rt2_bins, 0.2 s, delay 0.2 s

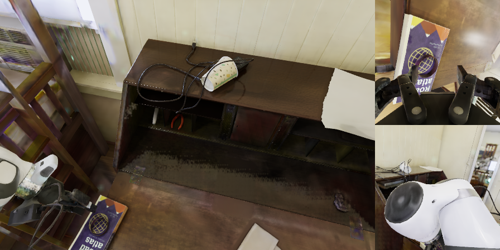R 428 267 95, -5 -62 -78, 12 -78 61, 64. Camera 265 -81 866, 58 11 -81, 19 -98 0

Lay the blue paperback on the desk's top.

0 116 141 114 84 117 142 68
